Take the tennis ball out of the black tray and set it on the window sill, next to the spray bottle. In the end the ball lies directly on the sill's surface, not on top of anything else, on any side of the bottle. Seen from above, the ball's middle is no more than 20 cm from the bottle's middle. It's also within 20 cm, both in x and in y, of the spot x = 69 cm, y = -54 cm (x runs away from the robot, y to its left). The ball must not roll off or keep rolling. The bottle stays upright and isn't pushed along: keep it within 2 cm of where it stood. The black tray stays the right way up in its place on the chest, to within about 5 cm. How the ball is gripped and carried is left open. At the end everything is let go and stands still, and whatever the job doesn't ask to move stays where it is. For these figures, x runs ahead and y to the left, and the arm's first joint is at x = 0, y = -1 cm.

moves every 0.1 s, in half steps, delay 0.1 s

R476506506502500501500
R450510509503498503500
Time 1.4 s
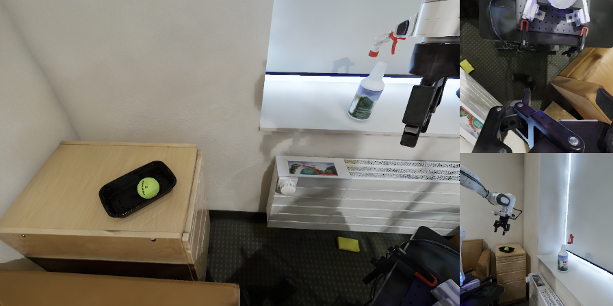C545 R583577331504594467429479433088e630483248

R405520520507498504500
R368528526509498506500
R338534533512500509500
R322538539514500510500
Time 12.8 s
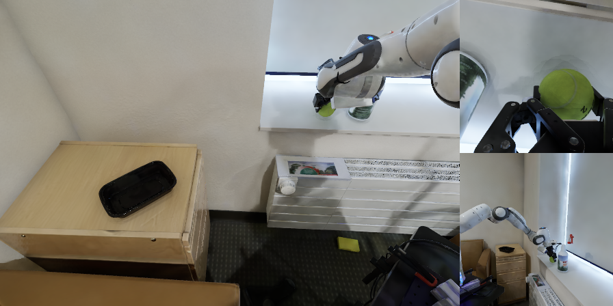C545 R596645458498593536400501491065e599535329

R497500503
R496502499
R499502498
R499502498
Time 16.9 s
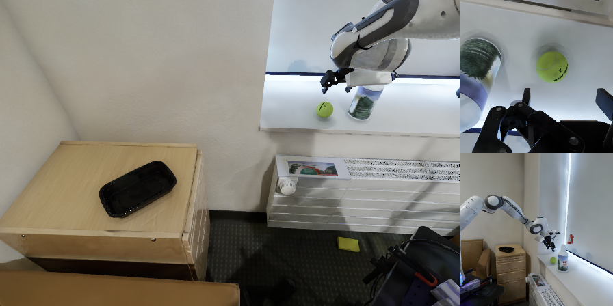C545 R597621450495594535401499489088e600516319

R503496497
hold
R501502504
R498504506
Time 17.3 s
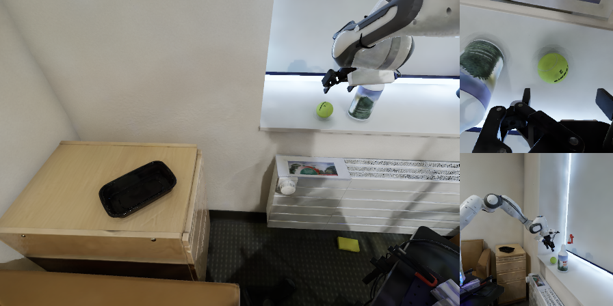C545 R597620449496594535401500489088e600514318

R498502506
R498502506
R498502506
R500502506
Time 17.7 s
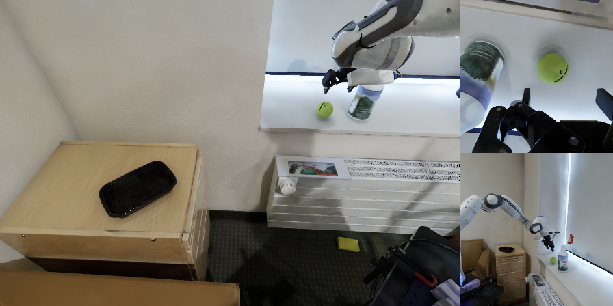C545 R597620449496594535400500490088e600514318

R500502506
R500502506
R500502506
R500504506
R500504506
R499504504
R499502504
R499500504
R499498504
R499498504
hold
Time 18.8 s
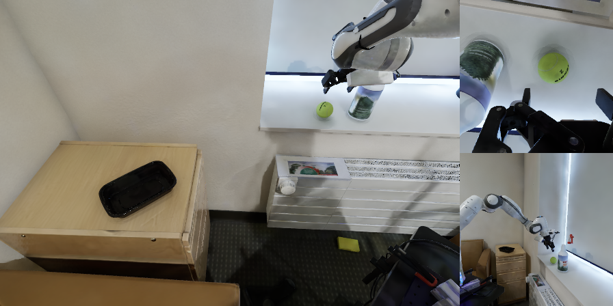C545 R597620449496594535400500490088e600515318

hold
hold
hold
hold
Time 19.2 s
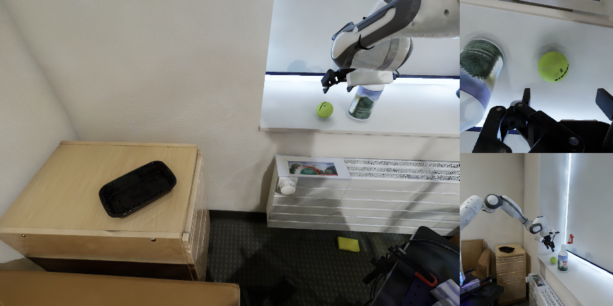C545 R597620450496593535400500490088e600515318

hold
hold
hold
hold
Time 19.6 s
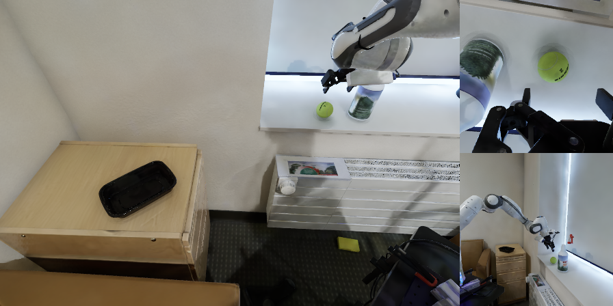C545 R597620450496593535400500490088e600515318

hold
hold
hold
hold
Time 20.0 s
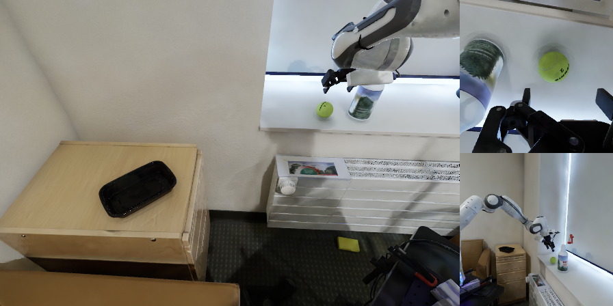C545 R597620450496593535400500490088e600515318

hold
hold
hold
hold
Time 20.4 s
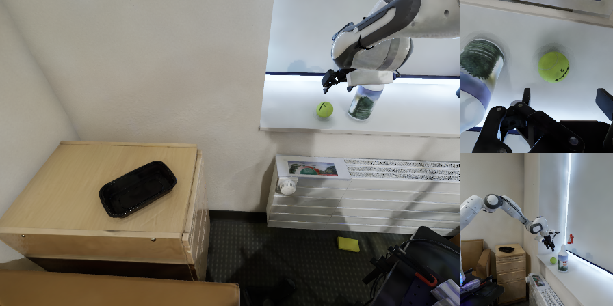C545 R597620450496593535400500490088e600515318

done
